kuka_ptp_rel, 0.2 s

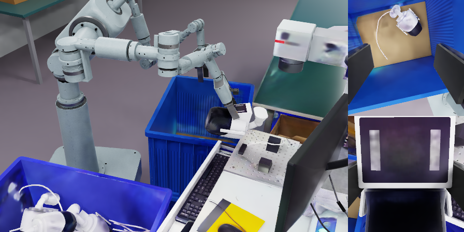R joints 48 77 -11 -78 67 71 68, 632 -172 716, 47 -3 -88, 4 -100 6, 88. L joints -153 -95 113 -114 -6 123 -8, 474 293 625, 11 -11 -99, -33 -94 7, 72. Camera 515 -1621 1666, -9 82 -56, 99 11 0

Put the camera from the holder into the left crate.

R: PTP_REL {A1 -0.89, A2 -1.65, A3 -0.72, A4 -7.42, A5 -1.18, A6 -2.58, A7 2.70}
R: GRIP(59.5)
L: PTP_REL {A1 0.51, A2 -1.74, A3 4.19, A4 0.32, A5 -0.52, A6 -5.04, A7 3.08}
L: GRIP(70.2)
